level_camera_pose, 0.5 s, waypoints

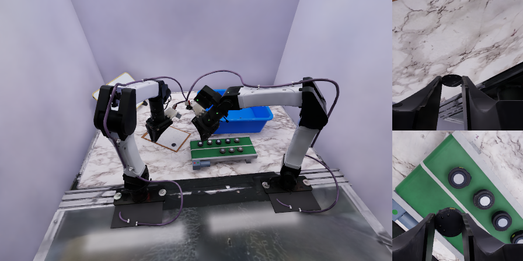R 39 578 586, -42 86 29, 57 1 82, 29. L -186 603 601, 0 100 -3, 74 -2 -67, 22. Camera 710, 0 68 73, 100 0 0
R510644396458586529557501582029 L454651400500600497574498433022

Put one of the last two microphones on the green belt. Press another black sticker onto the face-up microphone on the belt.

R506654390454583532557500582015 L446645393499600499553500415012
